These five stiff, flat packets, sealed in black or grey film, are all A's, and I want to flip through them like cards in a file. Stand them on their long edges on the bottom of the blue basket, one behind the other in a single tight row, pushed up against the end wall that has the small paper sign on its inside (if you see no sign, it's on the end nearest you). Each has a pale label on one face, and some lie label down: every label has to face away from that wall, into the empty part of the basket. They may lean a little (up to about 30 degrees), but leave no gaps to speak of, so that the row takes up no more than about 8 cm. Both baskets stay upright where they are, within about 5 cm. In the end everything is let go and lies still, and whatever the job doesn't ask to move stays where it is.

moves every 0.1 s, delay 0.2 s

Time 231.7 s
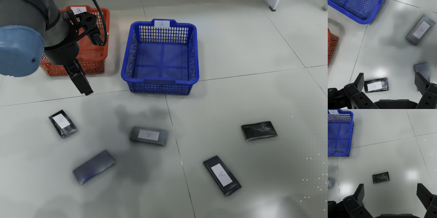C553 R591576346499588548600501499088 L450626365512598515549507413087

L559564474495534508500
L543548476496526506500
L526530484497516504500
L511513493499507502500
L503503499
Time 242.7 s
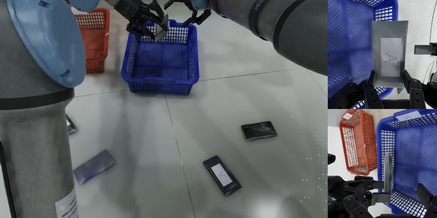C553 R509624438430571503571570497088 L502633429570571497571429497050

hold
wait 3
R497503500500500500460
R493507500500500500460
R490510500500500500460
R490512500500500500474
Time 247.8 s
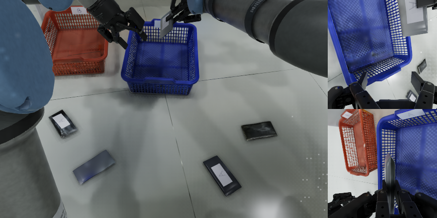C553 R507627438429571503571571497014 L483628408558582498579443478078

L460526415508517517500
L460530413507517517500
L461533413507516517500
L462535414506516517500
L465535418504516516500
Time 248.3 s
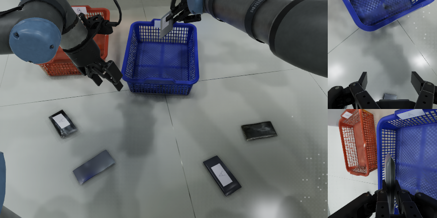C553 R507627438429571503571571497014 L463640367532595500582472449078

L469535424502515515500
L473534432501513513500
L477531440501511511500
L481526451501509509500
L486520464500507507500
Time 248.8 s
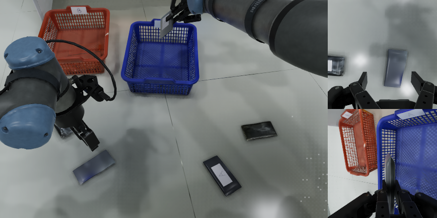C553 R507627438429571503571571497014 L449655332508600500571494430078

L492513478500505504500
L497506491
L500502497
hold
hold
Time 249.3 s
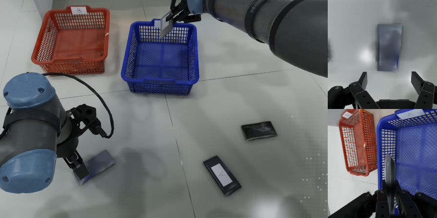C553 R507627438429571503571571497014 L444661320500600500565500424078

hold
R499503503503494497490 L501506500
R498507505505487494490 L501511500499502500500
R497510508507481492490 L502515500
R496511507507480491490 L502515500500503500500
R497511507508480491490 L502515500500503500500
R496511507508480491490 L502515500500503500500
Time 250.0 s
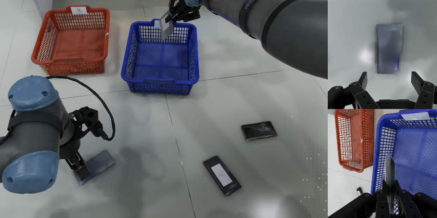C553 R507629440435576496575565513014 L445665320500600500564500423078

R497511507508480492490 L501515500
R496510508508480491490 L501515500
R497511507508481491490 L500515499
R496511508508480491490 L500515499
R497511507507480491490 L500514499
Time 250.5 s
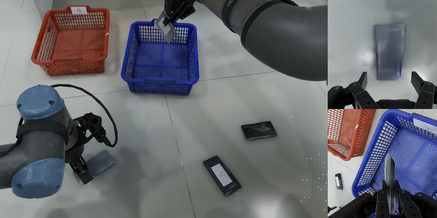C553 R505633443448585488573551545014 L445671321500600500562500421078

R497511508507480491490 L500512499
R497511507508481491490 L501507499500501500460
R497511508508480492490 L501503499500501500460
R496510507508480491490 L500501499500501500460
R497510508507480491490 L500501499499500500460
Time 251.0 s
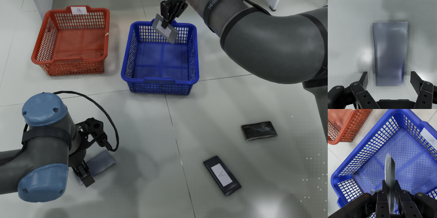C553 R504638446463592485563536569014 L445676321500600500562500421076

R497511507508480491490 L500501499499500500460
R497511508508480491490 L500501499499500500460
R496511508508480491490 L500498499500500500460
R496510509508480491490 L500494499
R497511508507480491490 L500489499
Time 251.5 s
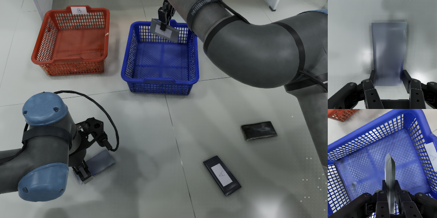C553 R503642450482598489539517591014 L445676321500600500561500421049

R497511508507480491490 L500485501
R497513507507483492490 L500484501
R497514506506485494490 L500484501
R498516503503491496490 L501484502499498498490
R498512502502495498490 L502484503498496497490
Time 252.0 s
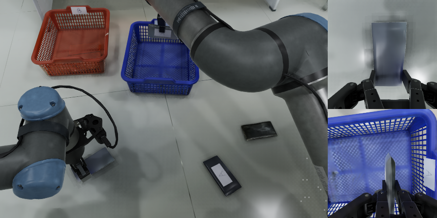C553 R502647453496600497513504599014 L445672320500600500561500421049

R499516500 L503484506498495495490
R500518499 L504486507498495496490
R499514501 L505487510498495495490
R500515500 L506488511498494495490
R500516500 L506489511498495495490
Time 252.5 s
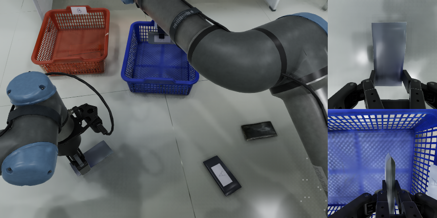C553 R502655454500600500505500600014 L446664322505600497566494425049

R500518499 L506489510498495496490
R499516500 L506490510497495496490
R500517500 L507489511498495495490
R500516500 L506489511498495495490
R500514500 L506489511498495495490
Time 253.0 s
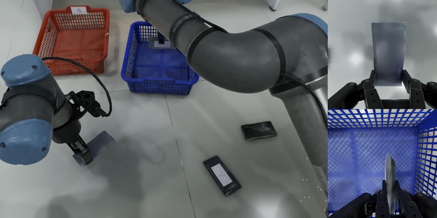C553 R501661454500600500505500600014 L449660326512599495571488430049

R500509500 L506489511497494495490
R500505500 L507489511497494495490
R500502500500500500514 L506489511498495496490
R500501500500500500509 L506490511498495496490
R500501500500500500509 L506490511498495495490
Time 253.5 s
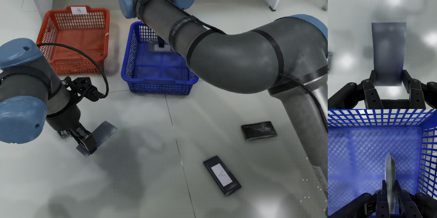C553 R501665454500600500505500600014 L452654332521597492575479438049

L506489511497494495490
R500495500 L506489511498495495490
R500489500 L506489511498495495490
R500484500 L506489511498495495490
R499481500 L506489511497495496490
